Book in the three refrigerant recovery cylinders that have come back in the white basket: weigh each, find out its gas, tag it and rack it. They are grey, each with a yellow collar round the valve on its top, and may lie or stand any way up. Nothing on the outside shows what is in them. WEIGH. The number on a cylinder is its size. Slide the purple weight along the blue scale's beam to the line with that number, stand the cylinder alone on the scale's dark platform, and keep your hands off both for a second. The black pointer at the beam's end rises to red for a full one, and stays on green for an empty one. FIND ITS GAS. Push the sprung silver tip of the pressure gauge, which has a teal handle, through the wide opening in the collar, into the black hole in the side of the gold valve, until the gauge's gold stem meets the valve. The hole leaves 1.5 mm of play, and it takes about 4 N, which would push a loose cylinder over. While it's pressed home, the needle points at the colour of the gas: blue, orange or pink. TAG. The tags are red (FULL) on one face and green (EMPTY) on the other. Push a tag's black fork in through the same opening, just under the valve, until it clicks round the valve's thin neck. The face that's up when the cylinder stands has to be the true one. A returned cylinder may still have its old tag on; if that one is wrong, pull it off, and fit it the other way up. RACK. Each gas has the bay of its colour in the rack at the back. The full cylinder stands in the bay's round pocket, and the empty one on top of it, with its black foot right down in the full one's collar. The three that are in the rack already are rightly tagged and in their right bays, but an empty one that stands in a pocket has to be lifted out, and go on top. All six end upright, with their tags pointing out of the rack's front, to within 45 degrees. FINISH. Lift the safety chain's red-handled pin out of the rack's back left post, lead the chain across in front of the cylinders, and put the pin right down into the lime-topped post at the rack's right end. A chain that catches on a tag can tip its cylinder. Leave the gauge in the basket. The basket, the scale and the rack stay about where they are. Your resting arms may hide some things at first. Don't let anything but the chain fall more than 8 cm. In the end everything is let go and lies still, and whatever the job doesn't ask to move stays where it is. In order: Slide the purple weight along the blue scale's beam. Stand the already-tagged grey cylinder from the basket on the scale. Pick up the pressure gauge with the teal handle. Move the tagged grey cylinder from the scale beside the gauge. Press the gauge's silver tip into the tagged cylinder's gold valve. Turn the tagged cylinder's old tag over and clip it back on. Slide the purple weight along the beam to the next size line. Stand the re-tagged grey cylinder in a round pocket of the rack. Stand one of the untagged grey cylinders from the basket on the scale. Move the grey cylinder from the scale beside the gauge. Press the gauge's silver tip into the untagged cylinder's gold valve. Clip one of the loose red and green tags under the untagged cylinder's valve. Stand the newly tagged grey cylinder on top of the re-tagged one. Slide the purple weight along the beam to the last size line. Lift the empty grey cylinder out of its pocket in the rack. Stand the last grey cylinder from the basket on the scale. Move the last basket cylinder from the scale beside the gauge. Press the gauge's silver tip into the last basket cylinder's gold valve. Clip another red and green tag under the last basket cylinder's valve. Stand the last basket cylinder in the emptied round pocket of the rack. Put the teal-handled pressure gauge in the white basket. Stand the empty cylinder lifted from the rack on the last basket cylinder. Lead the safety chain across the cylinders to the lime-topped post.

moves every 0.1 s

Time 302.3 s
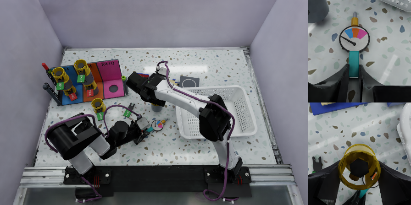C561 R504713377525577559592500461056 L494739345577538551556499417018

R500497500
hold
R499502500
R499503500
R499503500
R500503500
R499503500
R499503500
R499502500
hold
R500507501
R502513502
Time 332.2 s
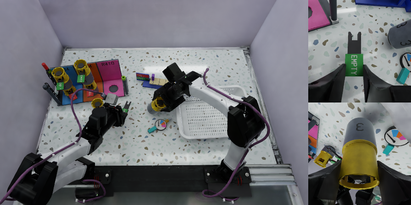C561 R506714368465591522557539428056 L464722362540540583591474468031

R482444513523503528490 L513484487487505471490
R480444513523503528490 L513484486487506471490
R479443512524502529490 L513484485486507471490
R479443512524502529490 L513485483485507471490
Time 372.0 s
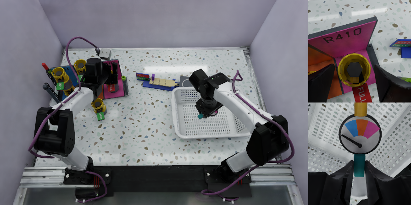C561 R557712353529595516554497416017 L445707407512549586599500487072

R511527508505494500490 L495514464491500501500
R509526510505496500490 L492510458491499501500
R503522513507496502490 L490509454491499501500
R502521513507496502490 L489514451489498502500
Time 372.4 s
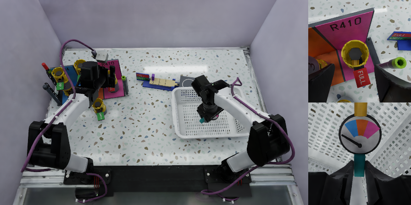C561 R560720352529595515556496417017 L444702400512548587599500487072

R502523512506497501490 L484517448488496502500
R500522512507497501490 L480522448487493501500
R499521512506497501490 L477530448485491501500
R499523510505497501490 L474536448483490501500
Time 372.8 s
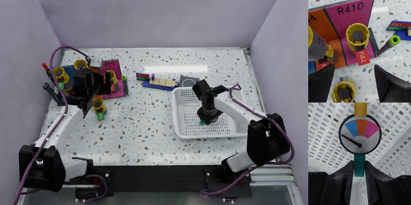C561 R562728353528594517556498417017 L441697386510549587599499489072

R500521510505497501490 L473537452484489502500
R500520509504497500490 L475539457484490502500
R499513509504498500490 L481543462485491502507
R498507509504498500490 L486543468486493501507
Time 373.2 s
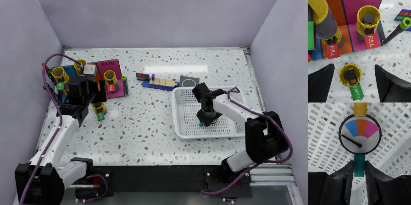C561 R562733353528594517557498418017 L436699377504553585600499496075

R499504508503498500490 L489544473487494501506
R500503506503498500490 L490541476488495501500
R500503505502498500490 L491537480490496501500
R500503504 L492534482491496501500
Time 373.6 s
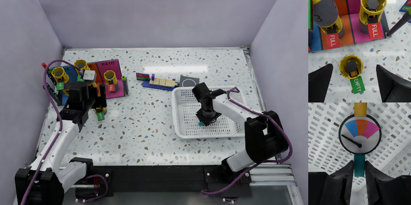C561 R562733354528594519557500418017 L434704372502556583600499498078

R500502503 L493533483491497501500
R500502503 L494532485492497501500
R501501502 L495532486492497501500
L495529488493497501500
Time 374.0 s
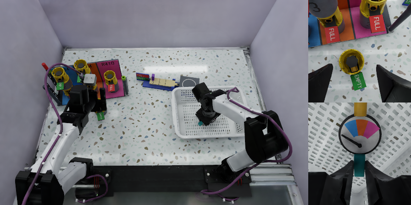C561 R561733355527594520558501419017 L434708370502557582600499498078

L495525490493497501500
L495521492494497501500
L496520493495497501500
L496520493495497501500
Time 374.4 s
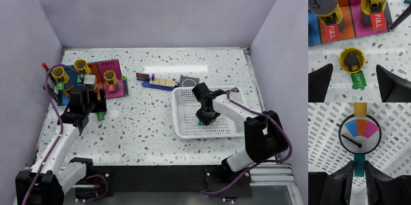C561 R562733355527594520558501419017 L434708369501558582600499499078

L496520493495497501500
L496518493495498501500
L497512496496499500500
L499507499
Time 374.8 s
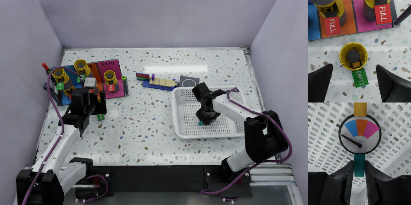C561 R562733355527594521558501419017 L433712368499560580600500501078

L500505499
L500504499
hold
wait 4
R500506500 L500509505
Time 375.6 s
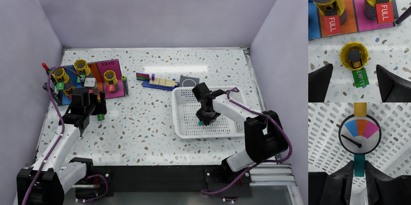C561 R562733355527594520558501419017 L433713368499561579600500501078

R500511500 L500516510
R500515500 L500523514
R499515501 L501523517
R498511503 L502517518504501500500
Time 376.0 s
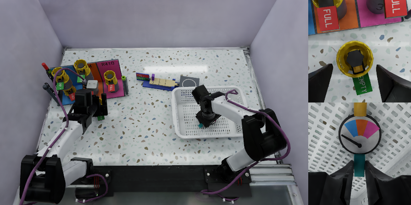C561 R562738354528594519558499419017 L432723369498566575600501503078

R498508504 L502511519506501500500
R498504504 L502505517506501500500
R498502503 L502501515506501500500
R499501502 L502496512505501500492
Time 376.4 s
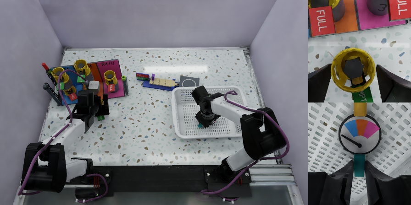C561 R562739354528594520558500419018 L432727372498565576600500503078

L502495509505501500492
L501495506504501500493
L501495504503501500500
L501496503
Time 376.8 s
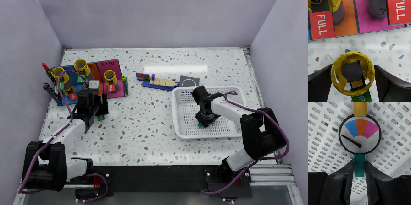C561 R562739355528594520558501419018 L432727373498563578600500503071

L501496503
R499500500500500500527 L501496503502501500495
R499500500500500500527 L501497502501501500495
R499500500500500500525 L501498502
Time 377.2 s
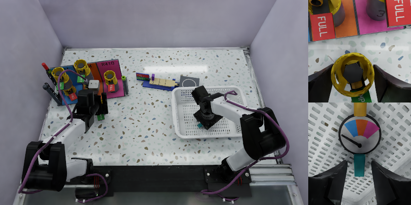C561 R562739355528594520558501419042 L432726374498562578600500503067

L501498501
L501498501
L500498501
hold
L500498501501501501475
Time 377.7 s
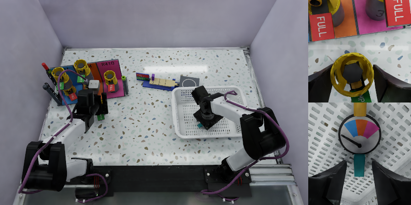C561 R562739355528594520558500419043 L433726374499562578600500502063

L500498501501501501475
L500498501501500500482
L500499501500500500487
L500499501500500500487
L500498501501500500487
R500486500 L503486500
R500473500 L506473500501502500490
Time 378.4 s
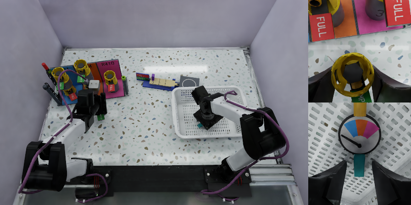C561 R562739354528594520558500419043 L433726373499563578600500501056

R500454501 L508456499
R500436503 L509439501503503500490
R506424501504495500500 L513428503504504500490
R513421495503490498500 L515428502502505500490
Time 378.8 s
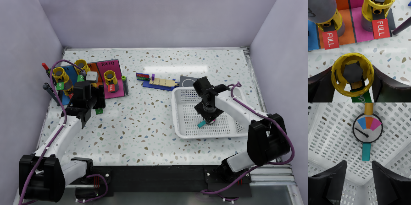C561 R561723358526593525559505419043 L434708376501559581600500499056

R523430489502483495507 L517435507499505500490
R530438488502478493507 L518440512498505500490
R530453489502477493512 L518454520497505501490
R527463491503476493508 L518467524496505501490
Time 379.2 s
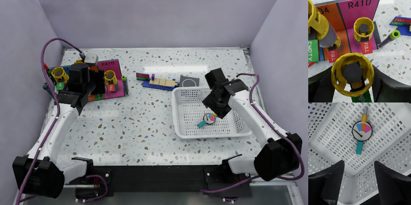C561 R568706356525591533571506430054 L439688382504556583600500495056

R522469495503477494506 L517477525496505501490
R520470498504477495508 L515483530497504501490
R518470500506477496507 L515483536499504500490
R515470501506477498505 L514484537500504500490
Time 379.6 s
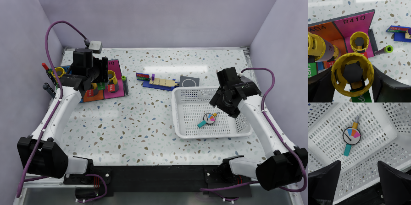C561 R576700354525589539582502443063 L442684392506559580600501492056

R515466503508474498508 L513490539501503499490
R516463506510472499508 L512494539
R517460508511469498513 L509500536
R516459509512468498508 L506502533
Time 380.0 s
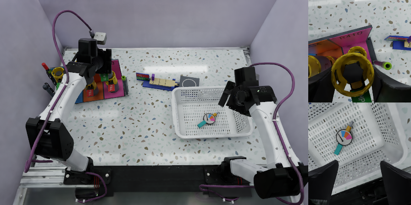C561 R584693353520586546591501459075 L444686403507562578600500490056

R508465510511472499505 L504498523504501499490
R505468510511474499508 L504495516506500499490
R502471510511476500507 L504492512507500499490
R503471510511478500506 L504493511507500499490
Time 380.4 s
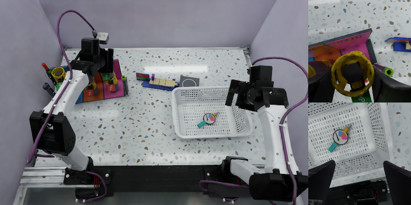C561 R588688353512584552597500476084 L445688406508562578599500490056

R501472510511481500500 L502496508506500499490
R499473510511482500500 L502499506504500499490
R498476508510484500500 L502500504
R499476507510486500500 L502498504
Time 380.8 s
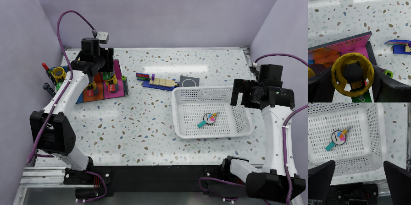C561 R591685354508583556599500486084 L445688407508561579599500490056

R499476507510487500500 L502498504
R498476507509487501500 L503498504
R498477506509487501500 L502498503
R497480505508488501500 L502500502
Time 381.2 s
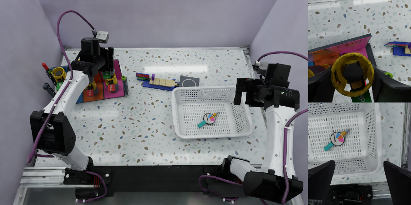C561 R593681355505580559600499493084 L446688408508559580599500490056

R495484505507490501500 L500500501
R493486505506492502500
R493486505506493502500
R493486505506494502500
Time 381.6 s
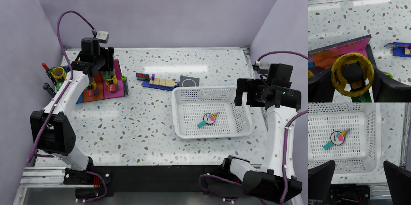C561 R593681354503580560600499496084 L446688408508558581599500490056

R494486506506495502500
R494488505505496501500
R496492504504497501500
R498496502
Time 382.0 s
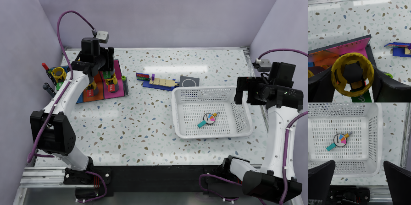C561 R591678356499578563600500501084 L446688408508558581599500490056

R499498501
hold
hold
hold
